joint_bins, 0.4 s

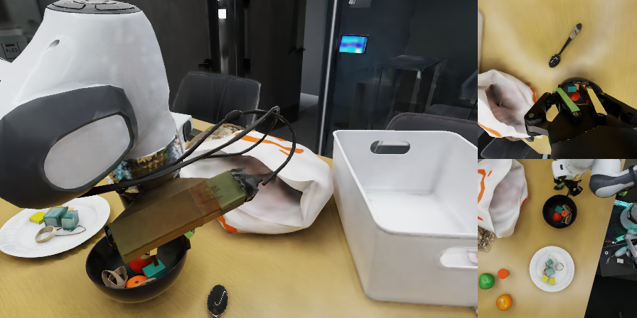R joints 8 -32 -27 -158 -9 141 -64, 394 -98 116, 22 9 -97, -79 60 -12, 44. Camera 109 -335 447, 82 34 -45, 37 -93 -3

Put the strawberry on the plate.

150 141 131 141 126 116 97 162
